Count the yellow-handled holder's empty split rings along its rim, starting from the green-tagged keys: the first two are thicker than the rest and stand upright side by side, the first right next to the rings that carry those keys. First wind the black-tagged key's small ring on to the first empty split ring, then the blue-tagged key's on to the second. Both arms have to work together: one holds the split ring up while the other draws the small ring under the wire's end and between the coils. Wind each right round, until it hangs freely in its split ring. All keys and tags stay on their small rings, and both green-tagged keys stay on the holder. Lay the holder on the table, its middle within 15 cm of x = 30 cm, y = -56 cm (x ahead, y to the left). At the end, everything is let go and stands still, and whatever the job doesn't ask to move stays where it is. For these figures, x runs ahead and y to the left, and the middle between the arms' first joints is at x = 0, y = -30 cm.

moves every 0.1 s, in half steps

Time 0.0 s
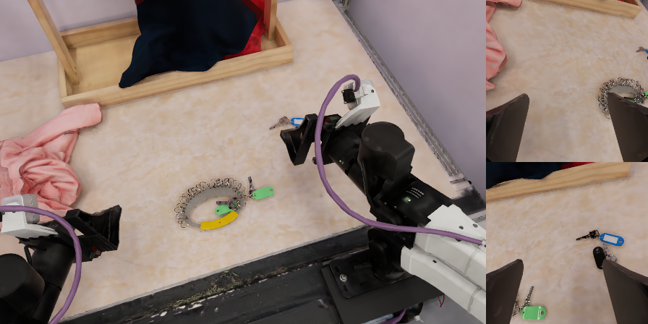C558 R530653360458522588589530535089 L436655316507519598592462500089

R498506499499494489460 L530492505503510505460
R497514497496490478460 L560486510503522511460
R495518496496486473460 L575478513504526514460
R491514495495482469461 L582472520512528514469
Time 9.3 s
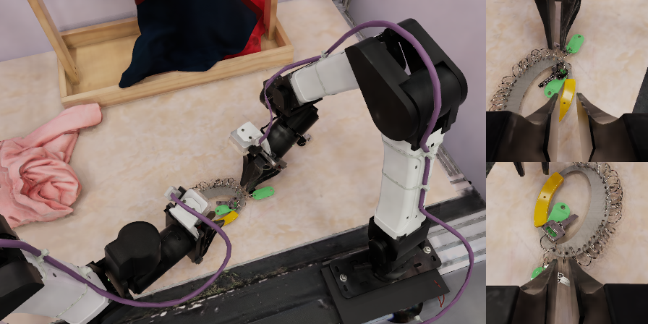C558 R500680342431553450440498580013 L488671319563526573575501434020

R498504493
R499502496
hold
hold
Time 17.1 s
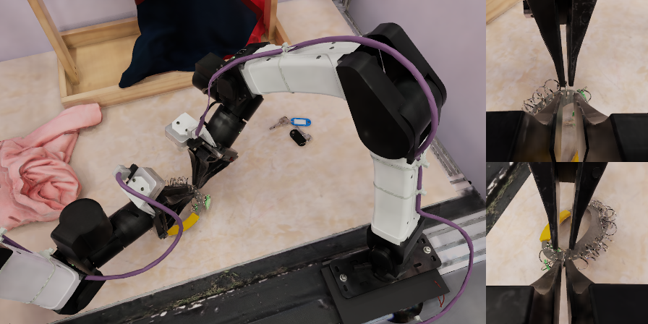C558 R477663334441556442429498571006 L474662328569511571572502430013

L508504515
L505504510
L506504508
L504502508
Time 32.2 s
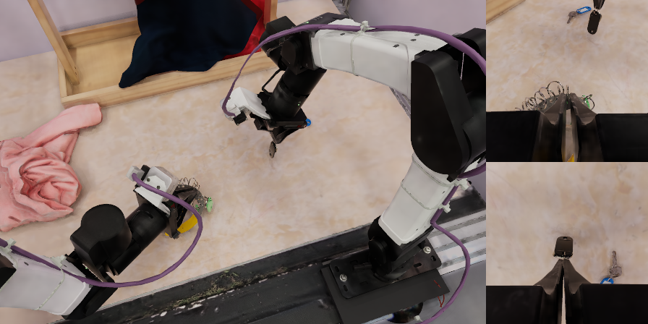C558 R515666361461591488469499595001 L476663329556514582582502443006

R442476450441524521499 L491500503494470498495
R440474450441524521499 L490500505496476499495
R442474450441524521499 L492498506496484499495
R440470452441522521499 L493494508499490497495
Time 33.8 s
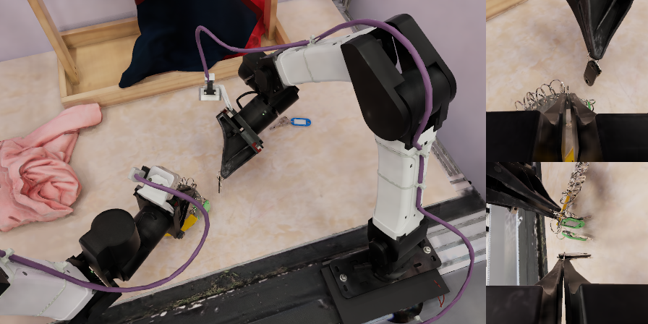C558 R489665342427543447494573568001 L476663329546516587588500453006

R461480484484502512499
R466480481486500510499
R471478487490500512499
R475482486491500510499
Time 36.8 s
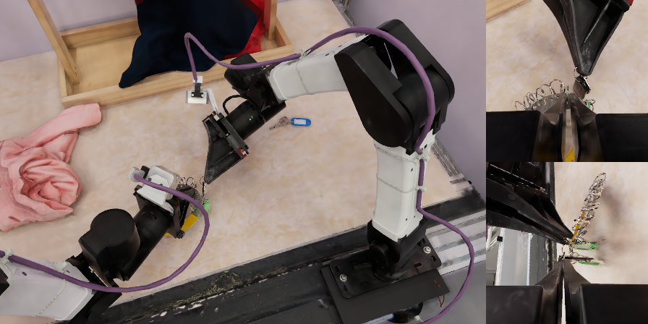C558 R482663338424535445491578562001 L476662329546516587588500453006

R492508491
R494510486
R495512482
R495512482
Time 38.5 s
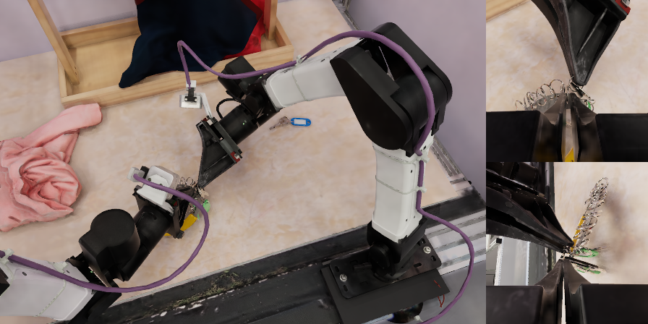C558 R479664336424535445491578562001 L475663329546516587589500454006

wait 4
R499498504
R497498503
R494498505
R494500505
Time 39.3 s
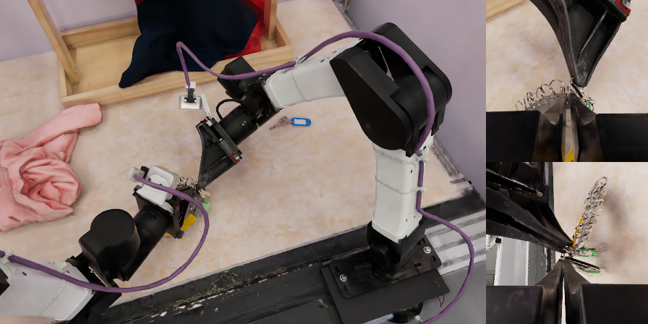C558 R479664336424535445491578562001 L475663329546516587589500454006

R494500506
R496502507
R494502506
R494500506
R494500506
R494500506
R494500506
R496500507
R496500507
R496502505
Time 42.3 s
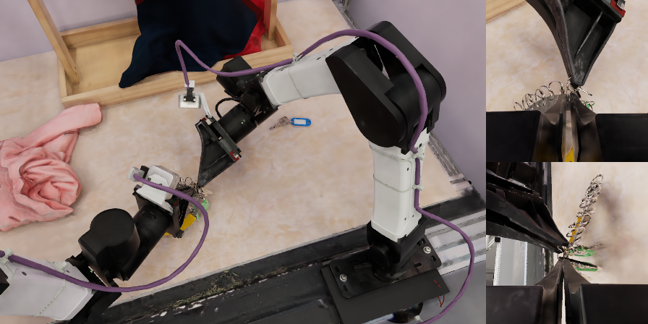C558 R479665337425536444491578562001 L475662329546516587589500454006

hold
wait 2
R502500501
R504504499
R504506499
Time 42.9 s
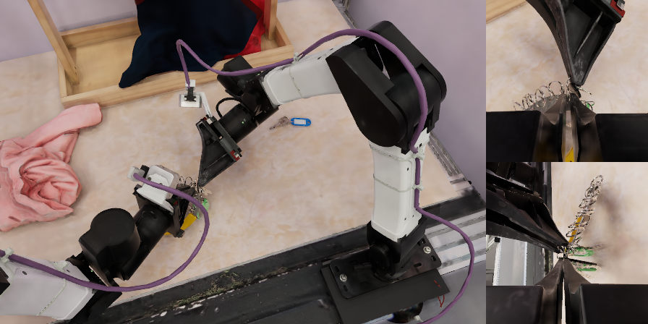C558 R479665337425535445491577562001 L475662329546516587589500454006

R504508499
R504512499
R505514497
R504518495
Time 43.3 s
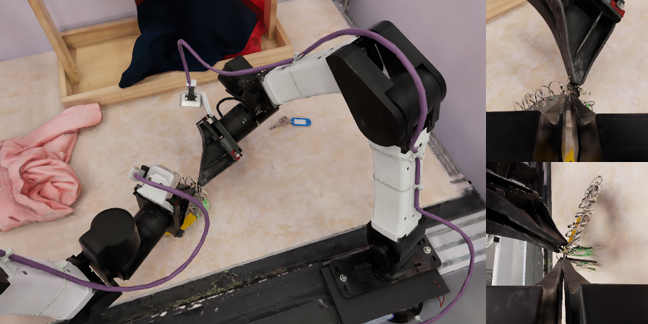C558 R479665338424535445490577563001 L475662330546516587589500453006

R503520490
R501522490
R501524490
R501522490
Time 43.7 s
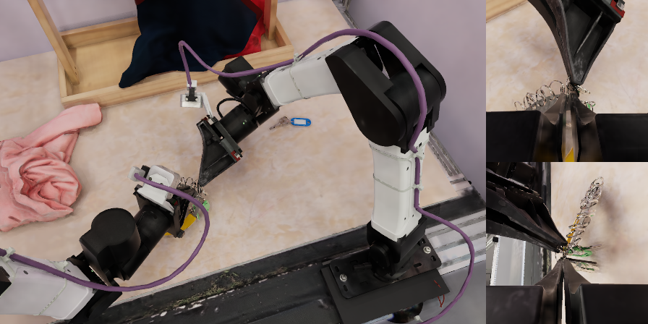C558 R479665337424535445489577563001 L475663329546516587589501453006

R503522490
R503520490
R503520490
R503520490
R503520490
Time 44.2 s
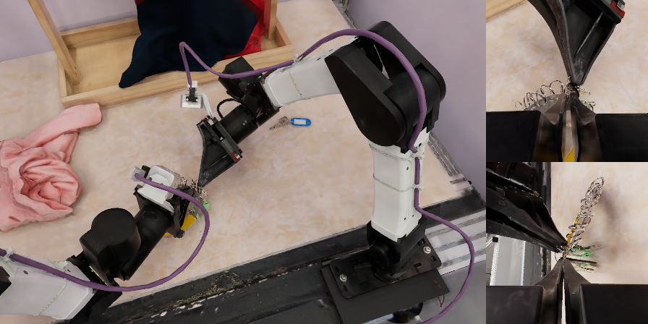C558 R479666337424534445489577563001 L475663329546517587588501453006

R503518490
R502514494
R503508497 L497496501
R503506499 L497496501
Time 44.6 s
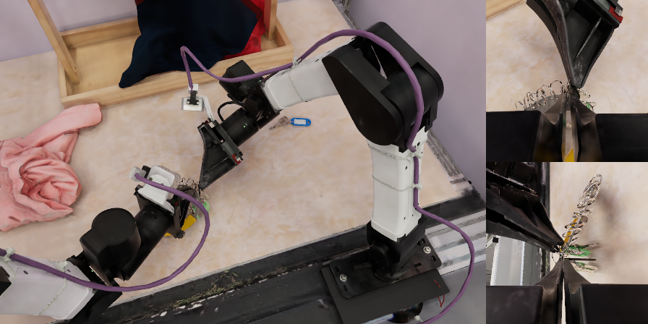C558 R479667337424534445489577562001 L476663329546517587588500453006

R503506499 L497496501
R503506499 L497496501
R503506499 L497496501
R503504499 L497496501
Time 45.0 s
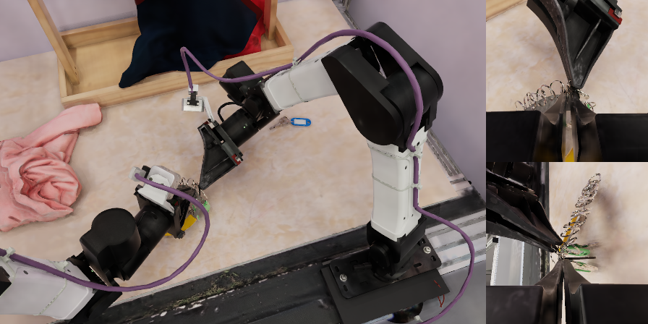C558 R479667337424534445490578562001 L476663329547517587588500453006

L497498501
L496498501
L496498501
L496498501
L497498501
L497498501
L496498501
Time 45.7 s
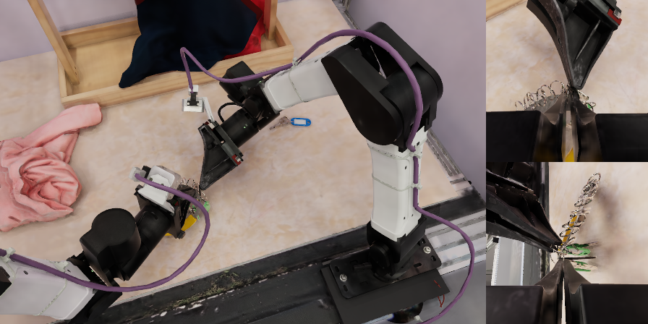C558 R479668337424534445490578562001 L476663329547517587588500453006

L496498501
L495498503
L495498503
L495498503
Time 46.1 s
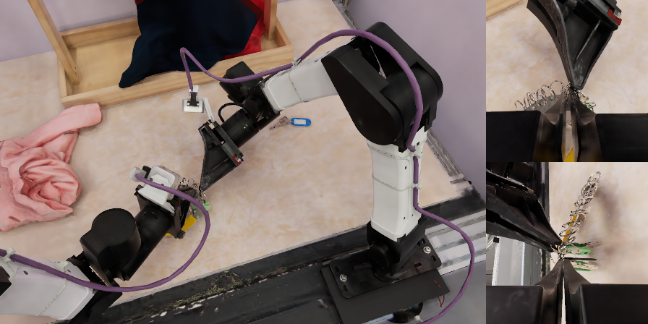C558 R479668337424535445491578562001 L476663329547517587588500452006

L495498503
L495498503
L496498501
L497498503
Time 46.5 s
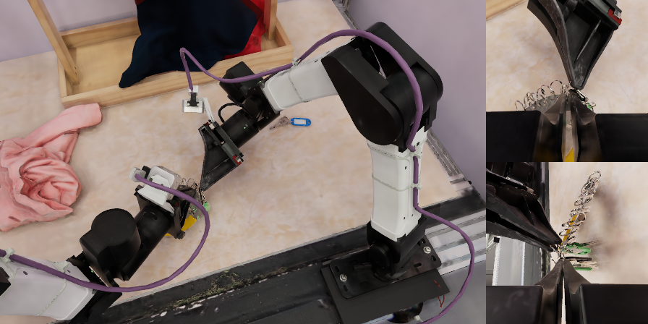C558 R479668337424535445491578562001 L476663329547517587588500452006

L497498503
L497498503
L497498503
R499500502502500501515 L497498503
R501500504502500501515
R509496511502500501513
R515484511 L497512501
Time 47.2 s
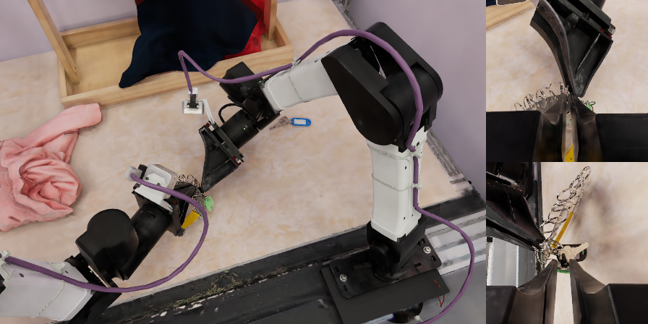C558 R480670337425539446493576565015 L476660329547512587588499452006

R524476516491500501500 L496522499494500506495
R529470520487502500500 L497524497494500506495
R524474512476504488500 L497524497494500506495
R515480499467506477500 L499524497494500506495
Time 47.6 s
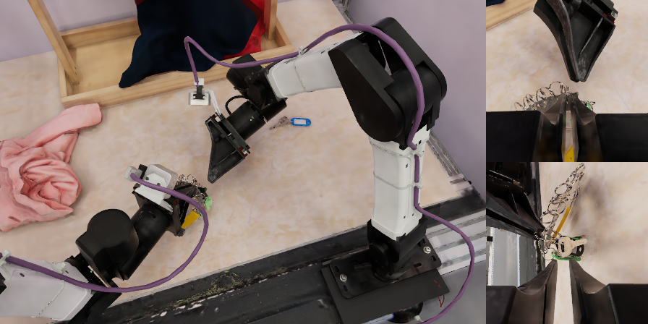C558 R483667341426541448497576564015 L476660329547513587588499452006

R506486489460508468500 L497522497496498505495
R504490489455512463500 L497516497
R504488489452516460500 L497508497502498501495
R501488490451518457500
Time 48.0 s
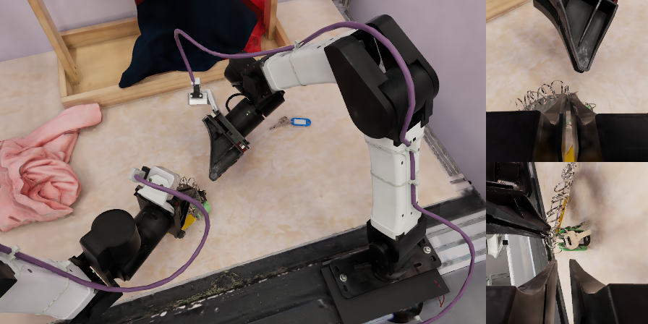C558 R484667342430547446514583554015 L476663329546515587588500453006

R497486489451520457500 L499496497505498497495
R495486490451522455500 L501494498505498497495
R493486487451522455500 L503494499507498498495
R492484487453522456500 L503494499507500498495
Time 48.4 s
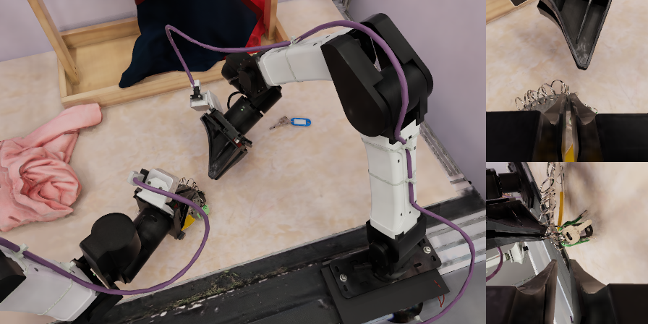C558 R485667342435553445536585539015 L476663329546514588589500454006

R492484487453522456500 L503496499507500498495
R492484487453524456500 L500494500505500497495
R492486487454524454500 L502496501
R491486489454526454500 L502498501503500499495
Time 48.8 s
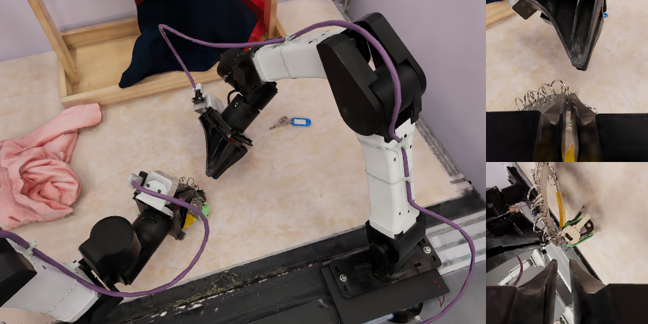C558 R484667342441558444556579523015 L476662329545511588589500454006

R491486489456526453500 L501500498
R491486489456526453500
R491486489456528453500
R491488489456528453500
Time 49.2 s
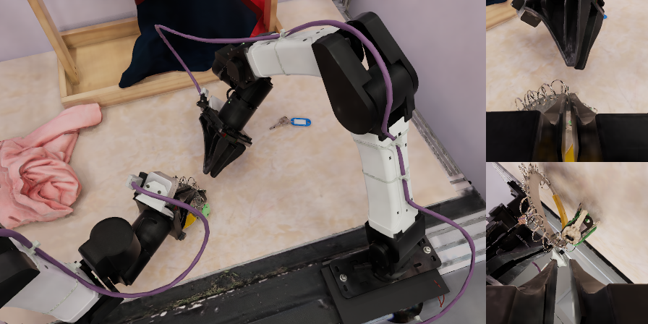C558 R484666342447563443574567506015 L476662329546510588589500454006

R491488489459530451500
R491488489459530451500
R491488489461530452500
R491490489461530452500
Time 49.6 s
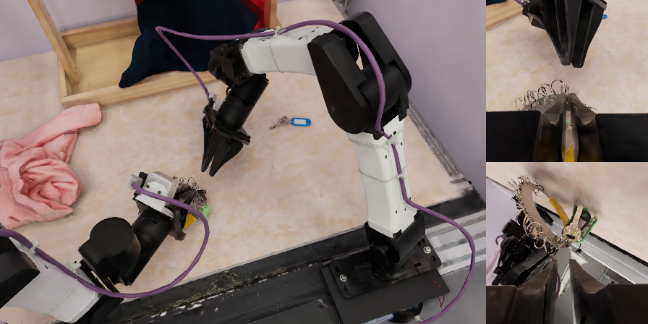C558 R483665343454567442586550490015 L476662329546510588589500454006

R491492489461532450500
R491492489461532450500
R493492489464534449500
R493492489464534449500
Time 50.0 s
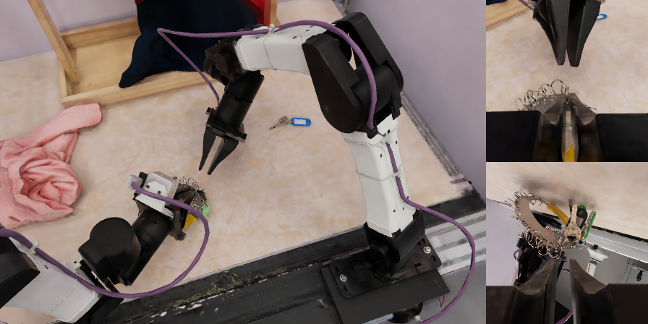C558 R482665343461570441592529474015 L476662329546510588589500454006

R495494488466534447500
R495494488466534447500
R491494481470528457500
R489492474474524469500
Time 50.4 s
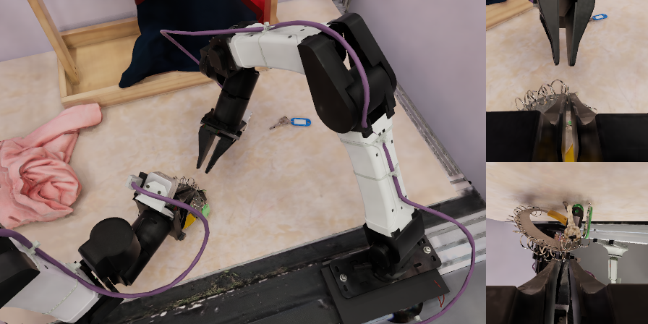C558 R482665344468573440592508461015 L476662329546510588589500454006

R489492469478518478500
R490490472480514483500
R491488470483512488500
R491488468483510493500
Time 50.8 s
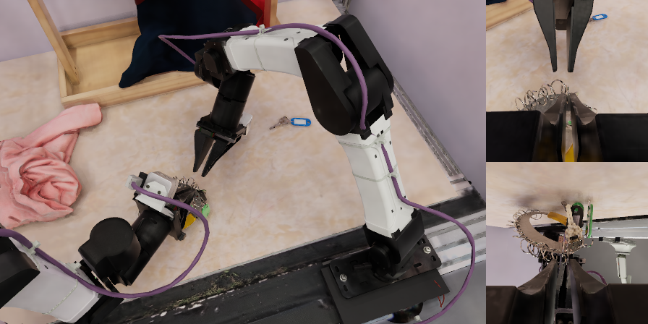C558 R480666342470574439590501457015 L476662329546510588589500454006

R491486468483508495500
R492486472484506497500
R492482479488506498500
R495482482487508500500
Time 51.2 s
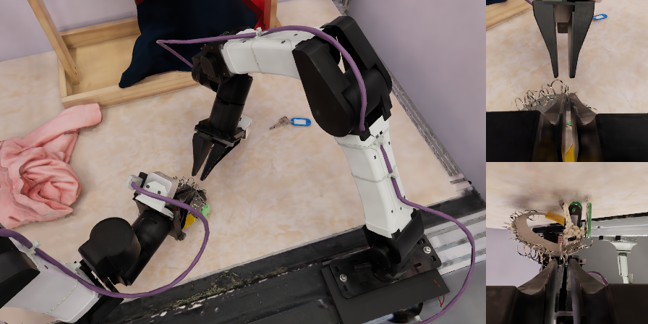C558 R480666340472573438590499457015 L476662329546510588589500454006

R495482484487508500500
R495484484487506500500
R495482484487506500500
R495482484489506501500
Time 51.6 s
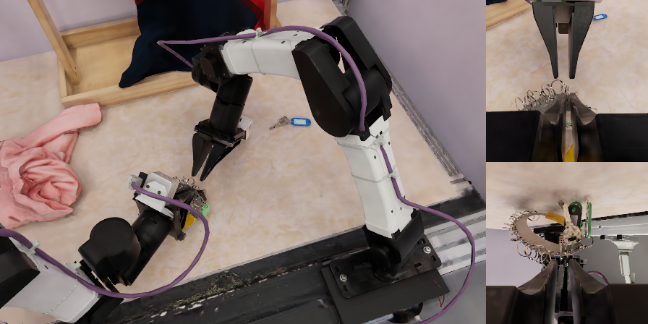C558 R480666340471573438590498456015 L476662329546510588589500454006

R497482484489504501500
R497484489491504501500
R498486493
R499490497
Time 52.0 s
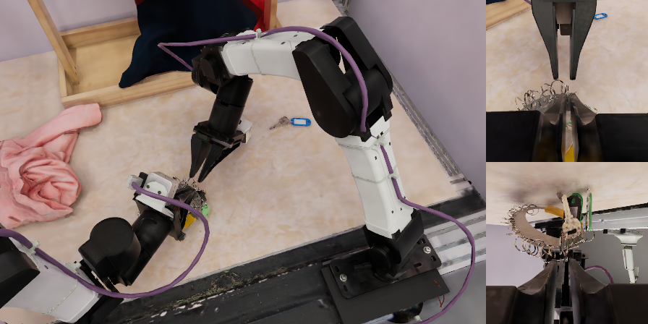C558 R479664338470570436589496454015 L476663329545510588589500454006

R501494498
hold
hold
hold
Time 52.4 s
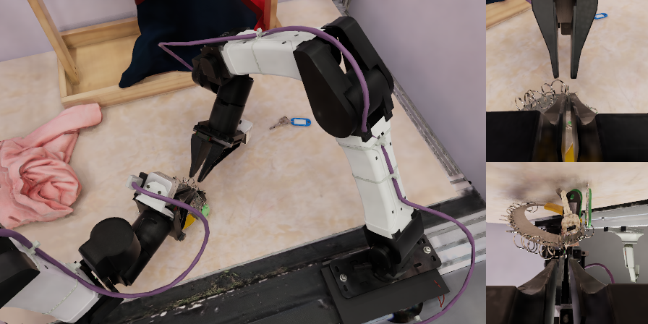C558 R479664338470570435589496454015 L476663329545511588589500454006

hold
hold
hold
hold
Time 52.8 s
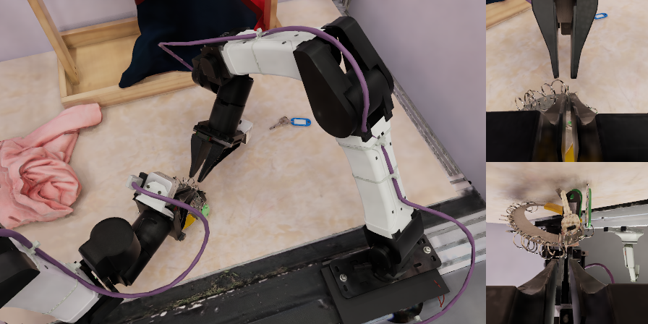C558 R479664338470570435589496454015 L476663329545511588589500454006

hold
hold
hold
hold
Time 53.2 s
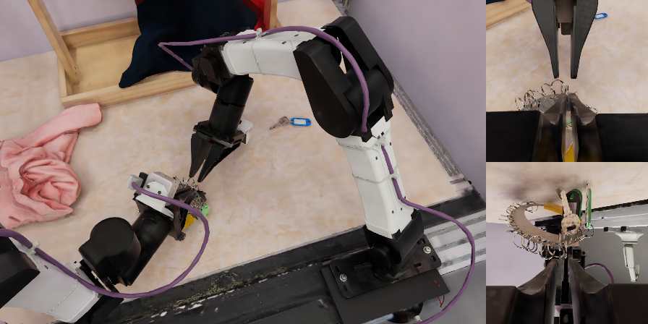C558 R479664338470570435589496454015 L476663329545511588589500454006

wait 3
R503504499
R505506497
R505506497
R503506497
hold
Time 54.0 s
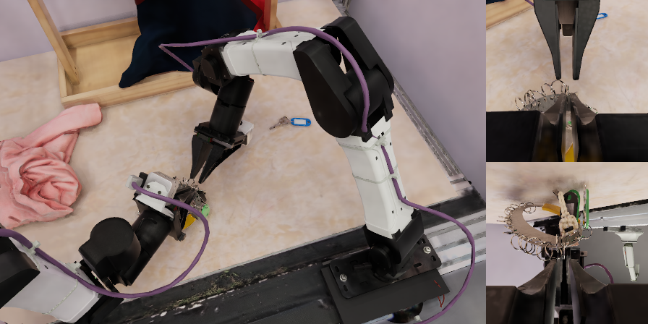C558 R480664337470569434589495454015 L476663329545511588589500454006

hold
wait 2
R499508497
R497512495
R494516492
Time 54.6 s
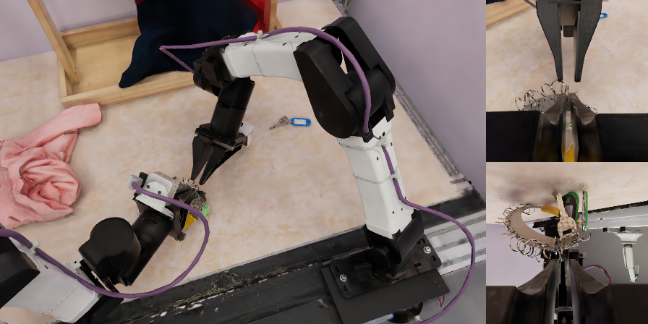C558 R480665337470570435589495454015 L476663329545511588589500454006

R492516491
R491512495
R492508498
R494506498
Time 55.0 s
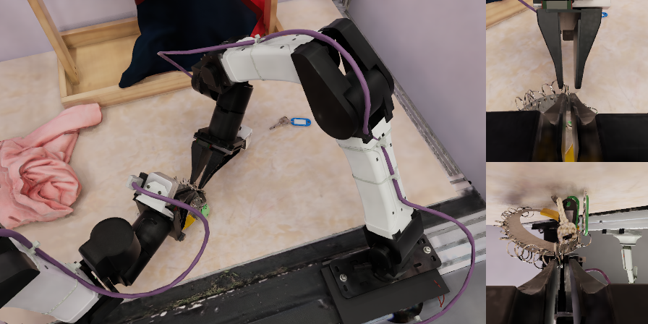C558 R479666336470570435589496455015 L476663329545511588589500454006

R496506499
R496504499
R496504499 L501496503
R496504499 L501496503
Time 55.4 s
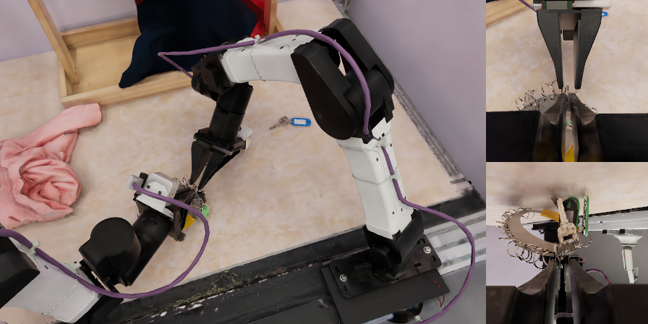C558 R479667336470570435589496455015 L476663329545511588589501454006

R496502499 L501496503
L501496503
L501496503
L501496503
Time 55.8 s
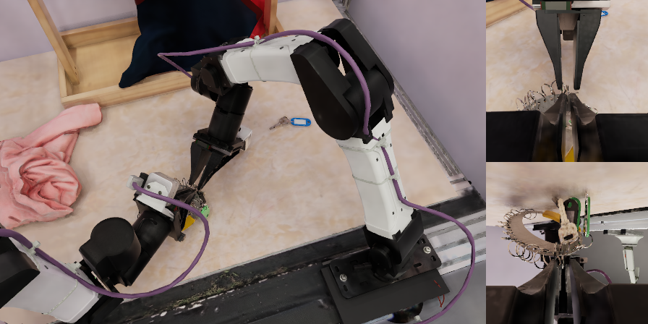C558 R479667336470570435589496454015 L476663329545511588589501454006

L501496503
L501496503
L501496503
L501496503
L501496503
L501496503
L501496503
L501496503
L501496503
L501496503
L501496503
L501496503
L502496501
L502496501
L502496501
L502496501
L502496501
R500500500499498502485 L502496501
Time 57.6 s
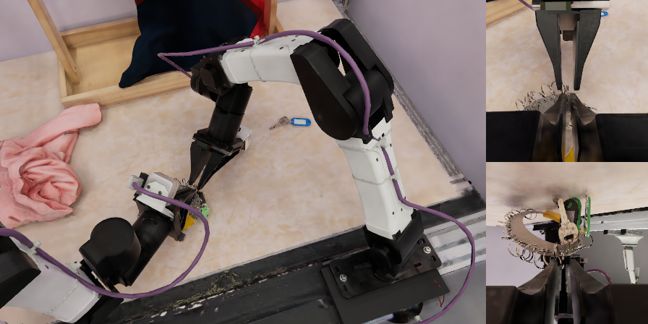C558 R479667336470570435589496454012 L476663329545511588589501454006

R500500500501498503485 L502496501
R502502501500498500491 L501496503
R503502499500500500494
R503502499500500500494
R503502499500500500494
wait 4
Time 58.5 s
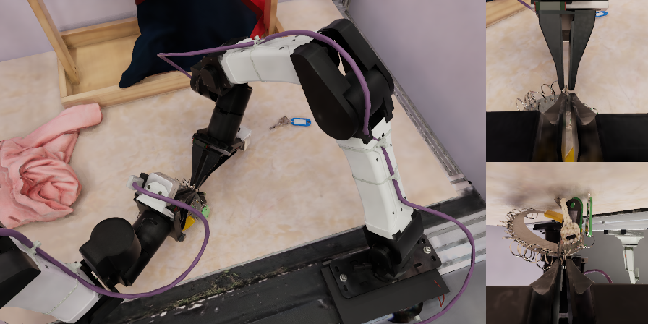C558 R479667336469570436589497454007 L476663329546511588589501454006

hold
L502496501
L502496501
L501496503
L499496502
L501496503
L502496501
L502494501503500499514
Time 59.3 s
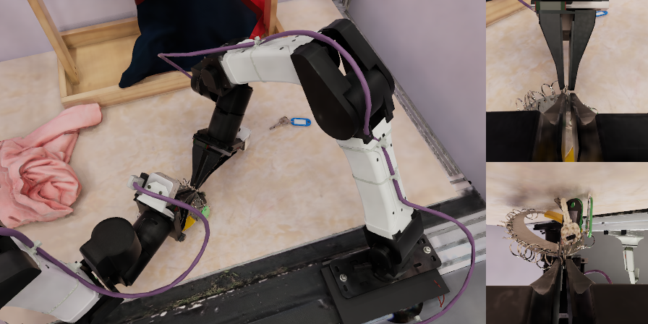C558 R479667336469570436589497454006 L476663329546512588589501454006

L499496502503500499511
L500496500503500499509
R499496502 L490524491494500506500
R497496503 L485550483486500512500
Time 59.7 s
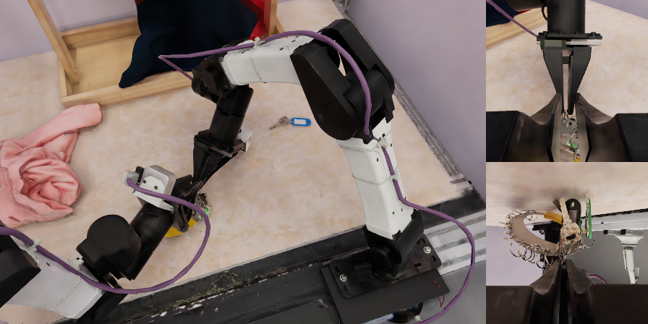C558 R479668335469570435589496454006 L478657331546501589589498454016

R497496503 L484552484485500514500
R497494503 L479548472485500514500
R497496503 L477536466488500511500
R497496503504498499494 L453520464486498510500
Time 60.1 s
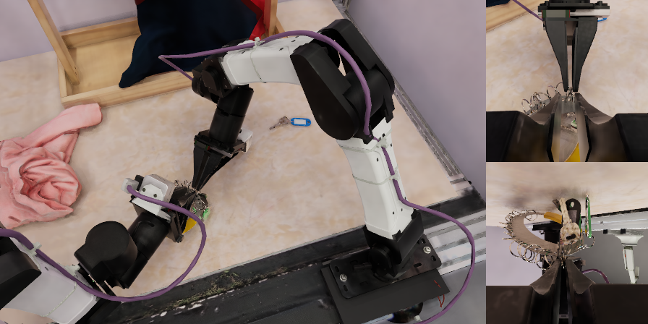C558 R479668335470570435589496454006 L474662327546509588589500454016

R496496505507498498494 L434496469484496510500
R496496505 L443490482487496507500
R496494507512498495494 L436500497480498510500
R496494507519498491494 L434534502466504521500
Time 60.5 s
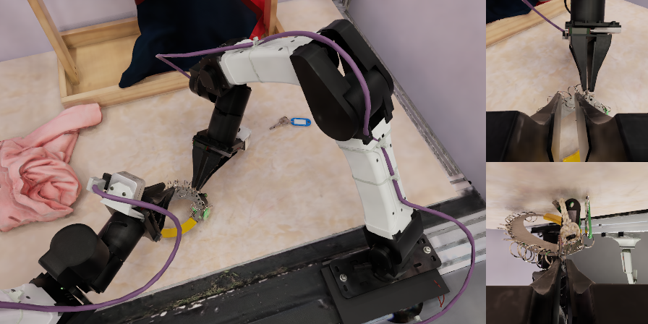C558 R479668335472572437590496456006 L464655326541509591591499459016

R493492508524498489494 L422544507456506526500
R493488510531498487494 L424522507459508523500
R493486515533498487494 L434518504457514522500
R495486517536498486494 L435532498453516523500
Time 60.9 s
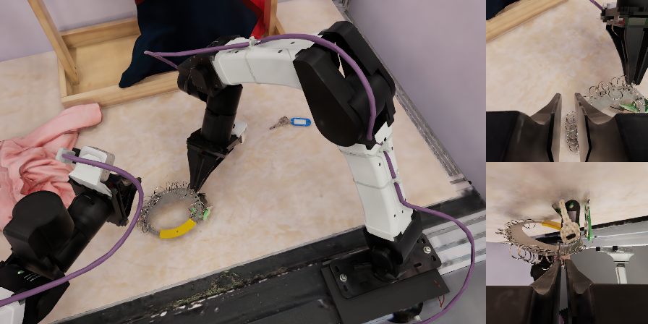C558 R478667335479581445591496460006 L449653331534524591593502464016

R495488517541498484494 L439536493445514520500
R494488519546496481494 L446528491443512515500
R494488519553494479494 L467522485440506510500
R493486523555494480494 L481524479437502505500
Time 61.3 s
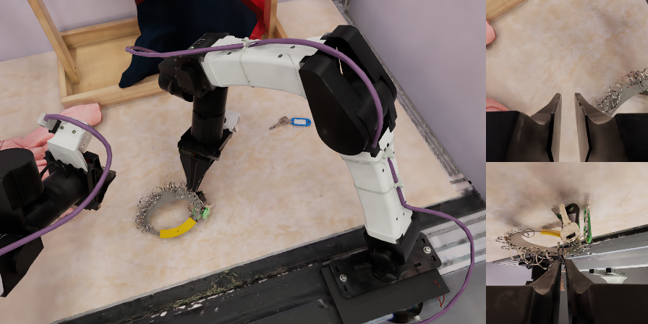C558 R477666334490592461594495465006 L439653335530545584594501466016

R494488525557494480494 L494530473436498503500
R495488528558494483494 L493528470434494502500
R494488532560494483494 L490524472437488501500
R494488532561492486494 L483518474437484501500
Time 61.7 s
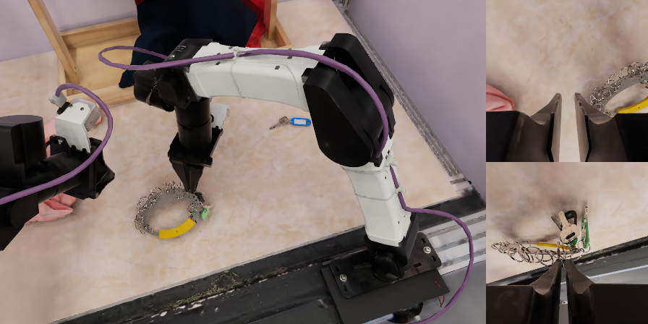C558 R477666334502599483596494472006 L438654336527566570595494469016

R491486535561492488494 L479516474437480501500
R491484535562490490494 L477514474437478501500
R488482538561488494494 L476512471437476501500
R488482538563486495494 L477510467436476503500
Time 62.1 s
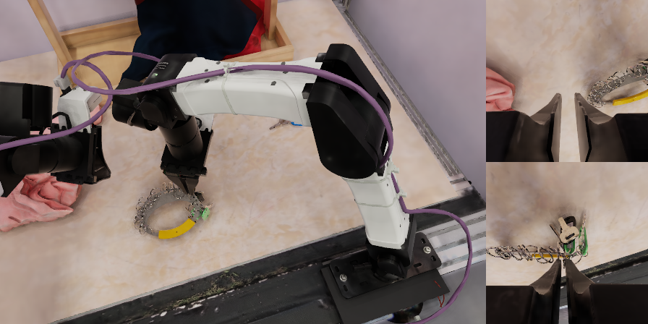C558 R476665333509599506598492481006 L436654337521582552597488479016

R485482541564482497495 L475506467436476503500
R486486544566480498495 L475504465436476503500
R488488544565480500495 L474504462436476503500
R490492545567478500495 L475502461436476503500
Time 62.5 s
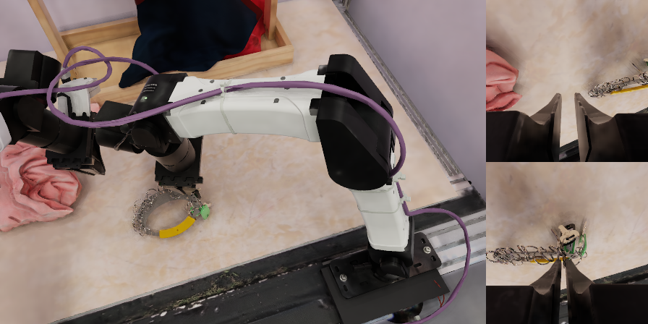C558 R475663333509595529599493491006 L433654340515593532599486492016

R489494547568478498495 L478500457436476503500
R489494547570476499495 L480498458434476502500
R487494546569476501495 L508496461438478497500
R488494544569476501495 L535498463442478492500
